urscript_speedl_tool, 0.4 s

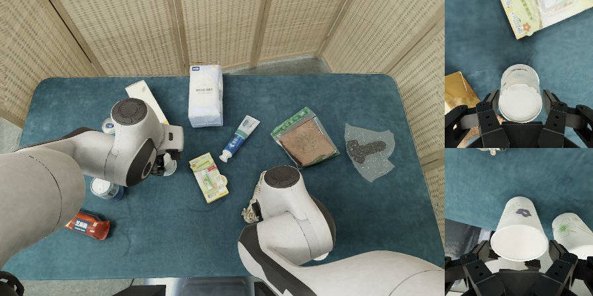R 181 792 -22, 18 88 -44, 92 1 39, 80. L -178 801 244, 0 100 0, 5 0 -100, 58. Camera 876, 1 94 33, 100 -2 0

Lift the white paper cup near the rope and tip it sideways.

speedl(in_tool([-0.005, 0.000, -0.027, 0.00, 0.00, 0.00]), a=5) # right
rq_move(15) # right
speedl(in_tool([0.000, 0.001, 0.017, 0.00, 0.00, 0.00]), a=5) # left
rq_move(82) # left
